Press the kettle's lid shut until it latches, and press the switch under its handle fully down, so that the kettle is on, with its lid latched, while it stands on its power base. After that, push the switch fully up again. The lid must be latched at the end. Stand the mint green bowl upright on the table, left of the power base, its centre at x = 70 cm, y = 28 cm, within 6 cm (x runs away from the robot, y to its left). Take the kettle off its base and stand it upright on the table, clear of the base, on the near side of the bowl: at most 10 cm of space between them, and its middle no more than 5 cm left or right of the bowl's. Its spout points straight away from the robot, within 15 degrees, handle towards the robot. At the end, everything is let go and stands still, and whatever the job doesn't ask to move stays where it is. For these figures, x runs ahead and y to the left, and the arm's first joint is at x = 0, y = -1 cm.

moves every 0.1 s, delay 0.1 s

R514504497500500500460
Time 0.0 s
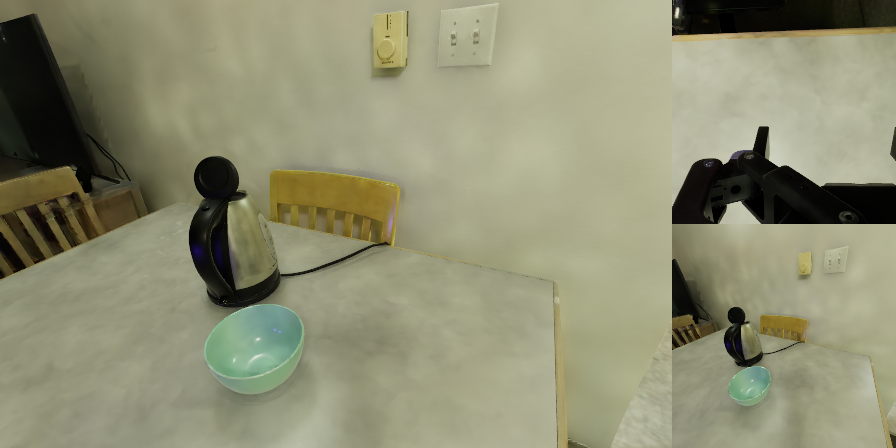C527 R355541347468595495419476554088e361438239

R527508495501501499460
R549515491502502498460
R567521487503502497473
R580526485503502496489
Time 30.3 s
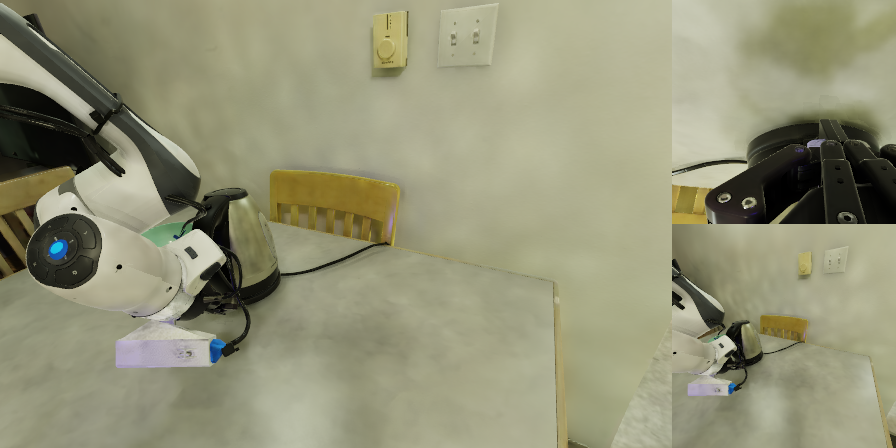C527 R440606366504577563400500507001e390461291

R497507490
R497504497
R498501502e494502505
R500497507e492501505
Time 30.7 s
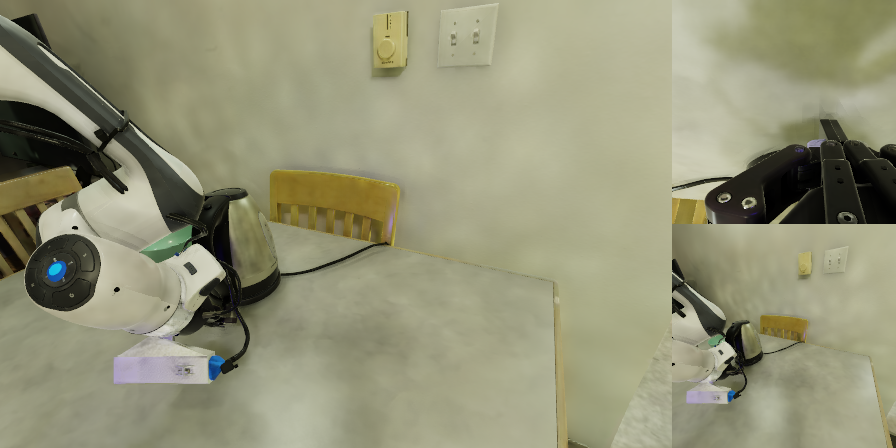C527 R440610364504578563400500507001e390462293

R501494510
R500493511
R500493511
R501493507
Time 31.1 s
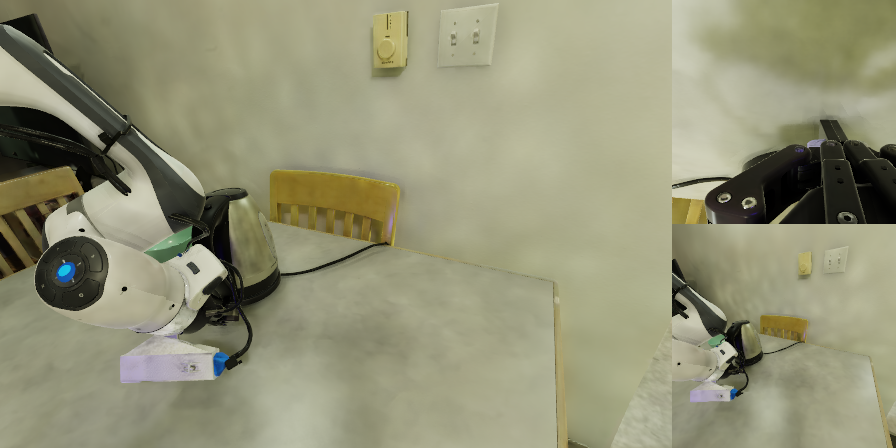C527 R439611367504577563400501505001e389464295

R502493503
R501493500
R501493499
R500493498
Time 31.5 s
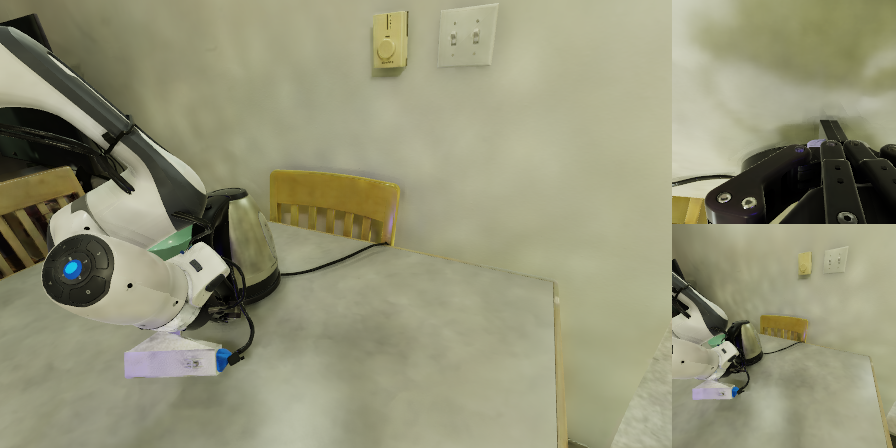C527 R440611368504577564400501505001e389464296

R500493499
R499493499
R498493499
R498494499
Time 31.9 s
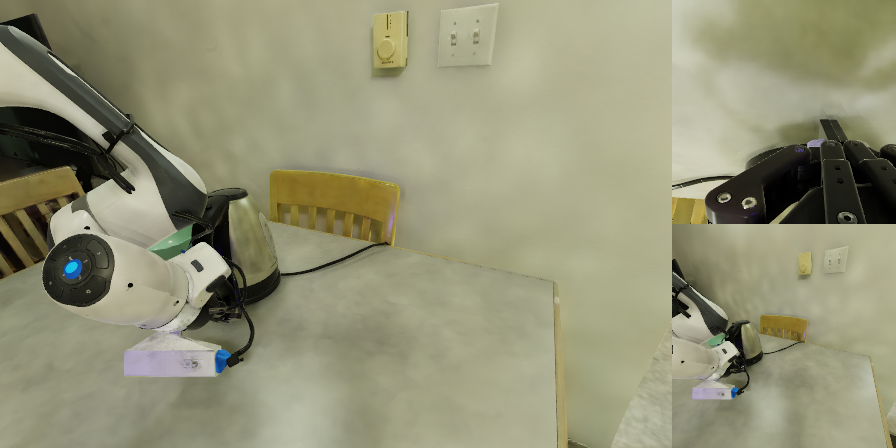C527 R440610368504577564400500507001e389464296

R498495498
R498497497
R497499497
R497499497
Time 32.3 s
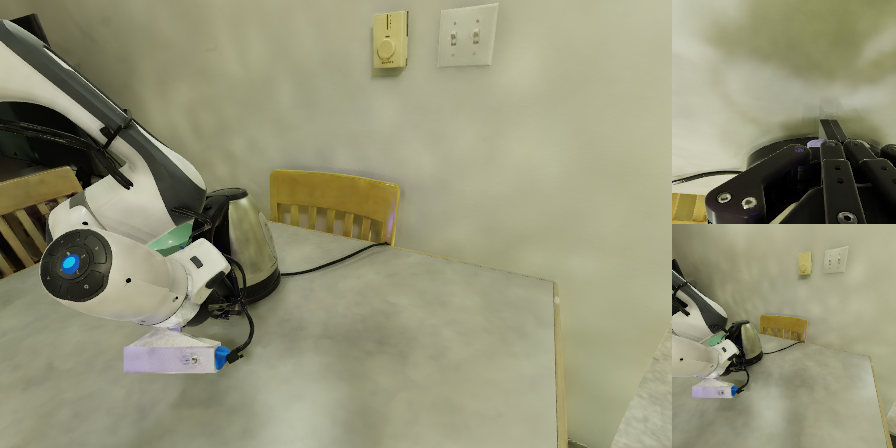C527 R441609368505577564400500508001e388464295

R497500498
R498500498
R499501499
hold
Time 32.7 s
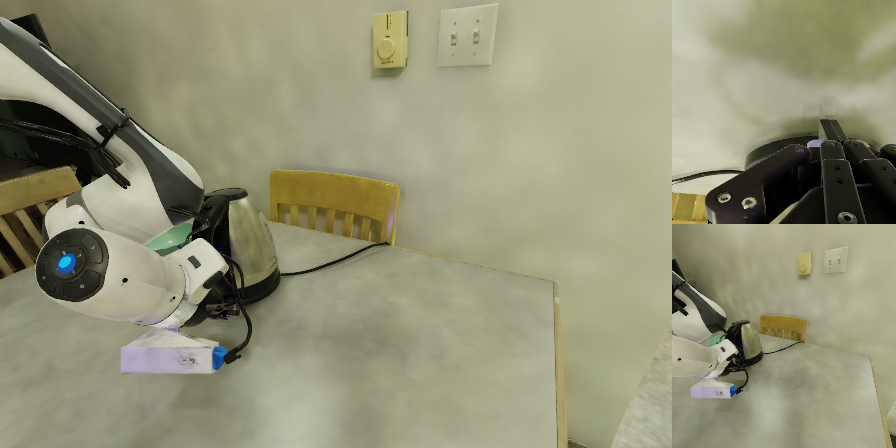C527 R440609368505577564400500507001e388463295

hold
hold
hold
R500497500
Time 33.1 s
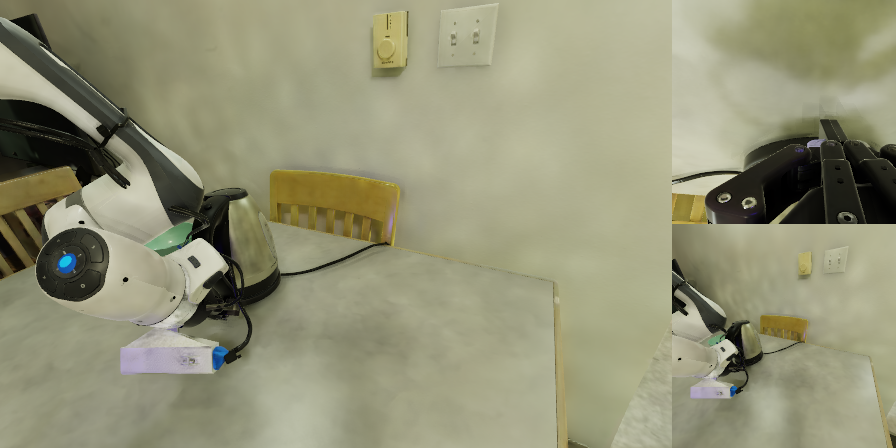C527 R440609368504577564400500507001e388463295

R500493500
R500489500
R500486499
R500488500
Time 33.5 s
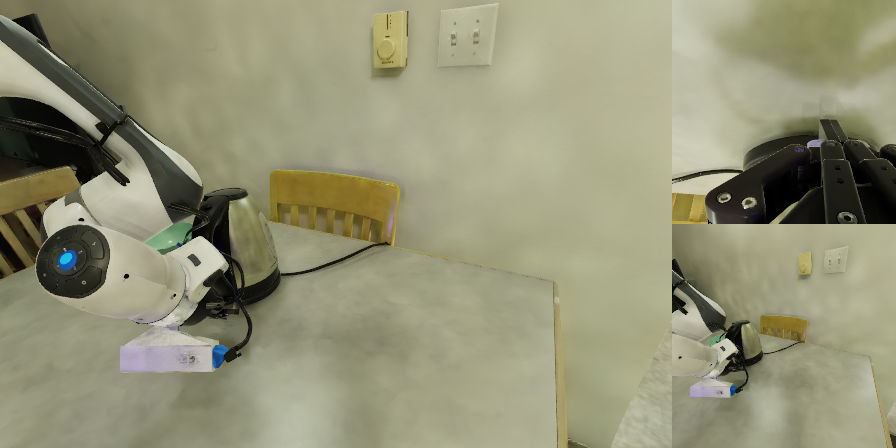C527 R440608368504577563400500506001e388463294

R500490501
R500493502
R500494503
R500495503
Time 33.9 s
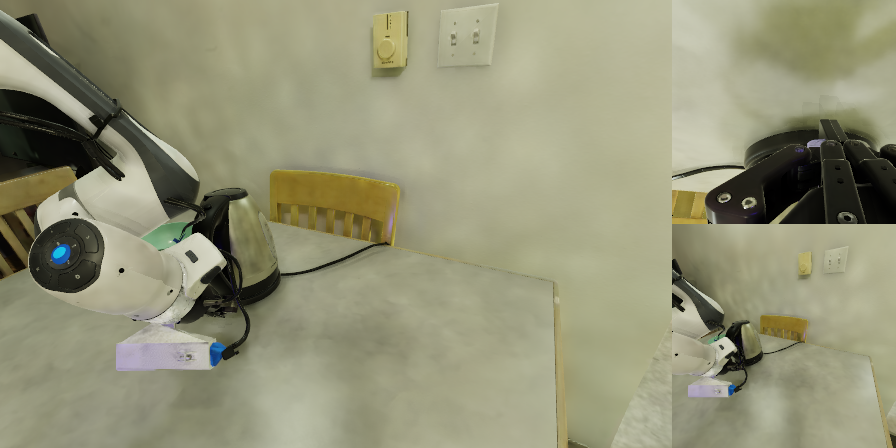C527 R440606367504577563400500507001e388461293

R500496503
R500496503
R500497503
R500498503
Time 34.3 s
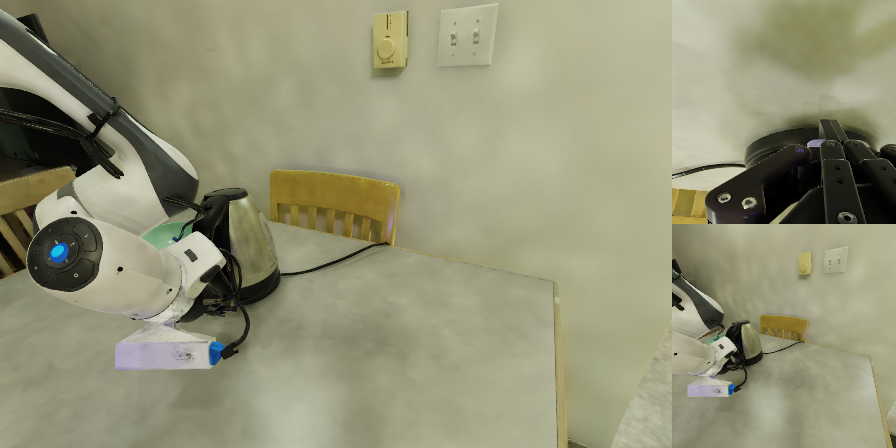C527 R440605367504577563400500507001e388461293

R500499503
R499500502
R499500502
R499500502
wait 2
